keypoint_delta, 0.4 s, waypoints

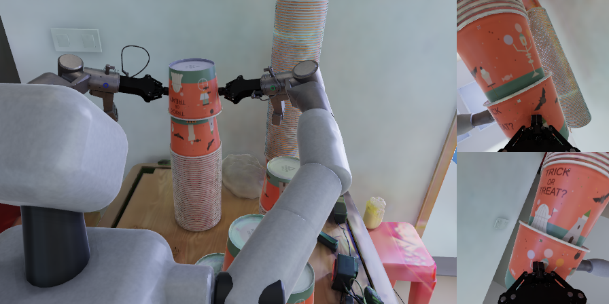R -20 335 929, -88 26 39, -27 40 -88, 0. L -173 340 938, 92 26 29, -18 -39 90, 0. Camera 810, 1 50 87, 100 -1 0

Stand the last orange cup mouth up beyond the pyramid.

R501467491498496498498496498 L509462491502496498502496498
